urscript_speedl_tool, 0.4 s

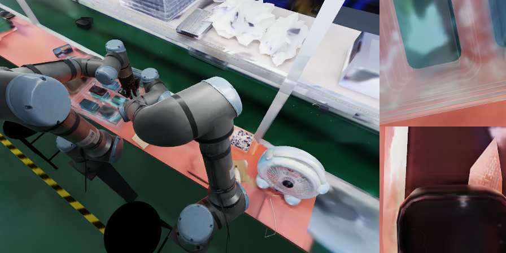R -176 900 648, 0 100 0, -81 0 58, 69. L -319 825 740, 0 100 0, 58 0 81, 28. Camera 944, -1 84 55, 100 1 0

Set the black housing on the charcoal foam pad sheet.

speedl(in_tool([0.000, -0.001, 0.010, 0.00, 0.00, 0.00]), a=5) # right
rq_move(169) # right
speedl(in_tool([0.000, 0.000, 0.001, 0.00, 0.00, 0.00]), a=5) # left
rq_move(173) # left
